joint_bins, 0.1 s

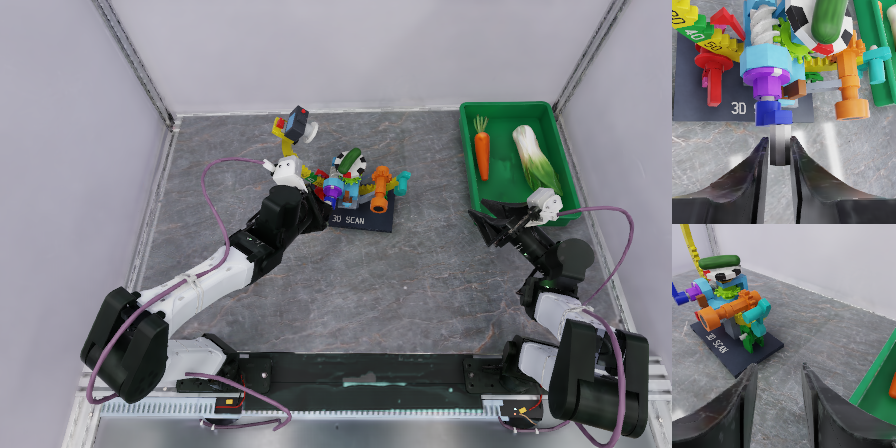R joints -14 65 11 70 -53 12, 295 -234 202, 75 64 15, 65 -76 0, 33. L joints -34 74 42 6 -9 -36, 324 86 160, 82 -38 -43, -15 -86 49, 15. Camera -149 24 948, 48 4 -88, 1 -100 -4

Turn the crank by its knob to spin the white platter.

128 128 128 128 128 128 102 126 129 128 127 126 128 0
